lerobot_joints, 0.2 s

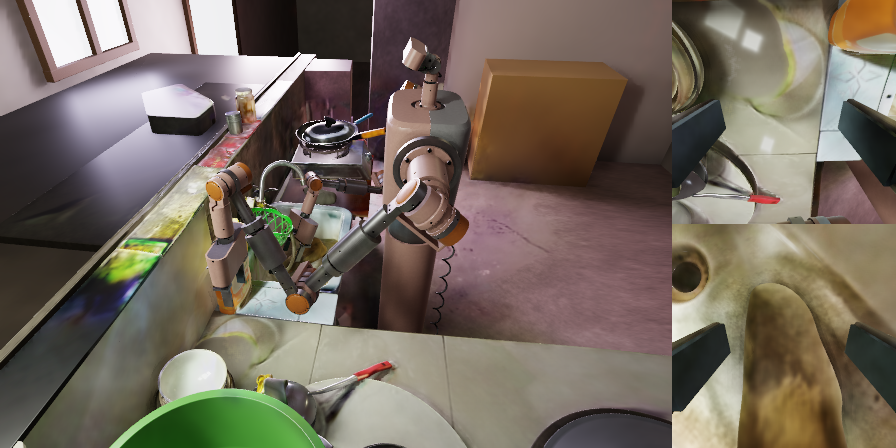R joints 114 -91 -111 -83 19 82 -24, 444 -95 61, 29 32 -90, 73 -68 -1, 78. L joints -129 -87 101 -112 -16 149 -19, 451 417 343, 1 0 -100, -2 -100 0, 78. Camera 92 1125 1059, 12 -82 -56, -99 -14 0
{"right_j1.pos": 114.0, "right_j2.pos": -90.6, "right_j3.pos": -111.3, "right_j4.pos": -82.5, "right_j5.pos": 19.3, "right_j6.pos": 81.5, "right_j7.pos": -24.2, "right_grip.pos": 100, "left_j1.pos": -128.9, "left_j2.pos": -87.4, "left_j3.pos": 100.7, "left_j4.pos": -112.2, "left_j5.pos": -16.2, "left_j6.pos": 148.7, "left_j7.pos": -19.5, "left_grip.pos": 100}

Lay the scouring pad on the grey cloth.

{"right_j1.pos": 113.8, "right_j2.pos": -90.8, "right_j3.pos": -111.7, "right_j4.pos": -82.2, "right_j5.pos": 19.0, "right_j6.pos": 81.1, "right_j7.pos": -24.4, "right_grip.pos": 100, "left_j1.pos": -128.9, "left_j2.pos": -87.4, "left_j3.pos": 100.7, "left_j4.pos": -112.2, "left_j5.pos": -16.2, "left_j6.pos": 148.7, "left_j7.pos": -19.5, "left_grip.pos": 100}
